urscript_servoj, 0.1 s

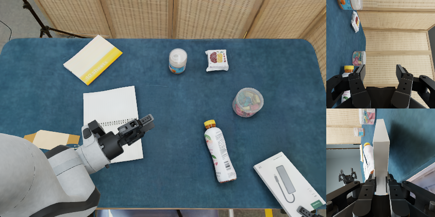R joints -57 20 -19 -148 53 98 -127, 220 -432 84, 60 73 -35, -23 -26 -94, 14. L joints -28 14 25 -160 -130 90 35, 444 49 171, 60 -80 0, 0 0 100, 56. Camera 234 -14 824, 37 3 -93, 7 -100 -1
servoj([-0.9960, 0.3448, -0.3327, -2.5913, 0.9317, 1.7038, -2.2198]) # right
rq_move(212) # right
servoj([-0.4818, 0.2403, 0.4427, -2.7929, -2.2669, 1.5748, 0.6195]) # left
rq_move(86) # left

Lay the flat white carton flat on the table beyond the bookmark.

servoj([-0.9445, 0.1098, -0.3236, -2.7252, 0.9219, 1.6572, -2.1113]) # right
rq_move(255) # right
rq_move(85) # left
